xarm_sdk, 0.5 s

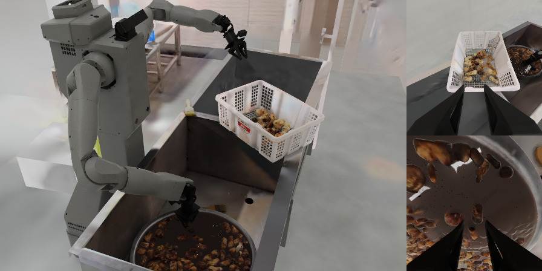R 466 -258 -232, 0 0 -100, 41 91 0, 41. L 511 447 313, 66 -43 -61, -55 -84 -1, 39. Camera 968 -1457 1149, -28 78 -56, 94 34 0
right.set_servo_cartesian([465.8, -257.8, -232.4, 179.9, -0.1, 156.1])
right.set_gripper_position(385)
left.set_servo_cartesian([511.1, 447.3, 313.4, -179.2, -52.4, -33.9])
left.set_gripper_position(369)

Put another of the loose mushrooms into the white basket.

right.set_servo_cartesian([475.3, -256.3, -253.0, 180.1, 0.0, 155.9])
right.set_gripper_position(387)
left.set_servo_cartesian([511.2, 447.3, 313.3, -179.3, -52.4, -33.8])
left.set_gripper_position(379)
